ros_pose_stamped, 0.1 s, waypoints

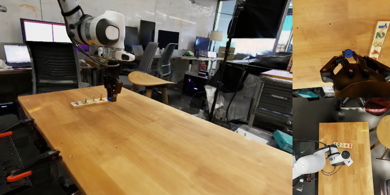R 520 114 78, -2 0 -100, 9 100 -1, 38. Camera 126 -507 334, 66 68 -32, 73 -68 8
pose: {position: {x: 0.5204, y: 0.1144, z: 0.0780}, orientation: {x: -0.045, y: -0.999, z: 0.003, w: 0.010}}
gripper: {position: 0.0378}

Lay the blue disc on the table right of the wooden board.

pose: {position: {x: 0.5459, y: 0.0093, z: 0.0729}, orientation: {x: -0.048, y: -0.999, z: 0.001, w: 0.001}}
gripper: {position: 0.0000}
